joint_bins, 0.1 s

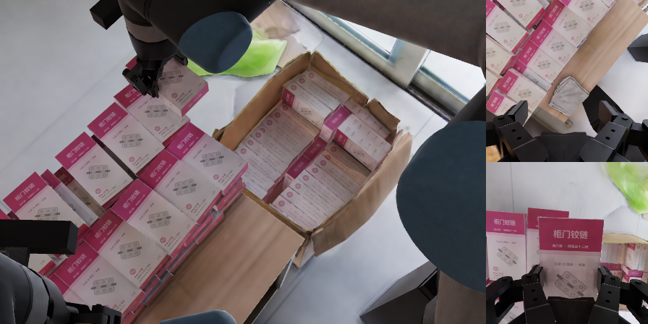R joints -176 -70 97 -117 -90 -5, 580 -71 659, 0 0 -100, 16 -99 0, 54. L joints -204 -117 116 -88 -90 18, 324 251 820, -3 1 -100, -67 -74 1, 85. Camera 157 132 1462, 27 -23 -94, -65 -76 0

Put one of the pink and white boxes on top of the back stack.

138 135 123 126 128 138 44 128 128 128 128 128 128 255
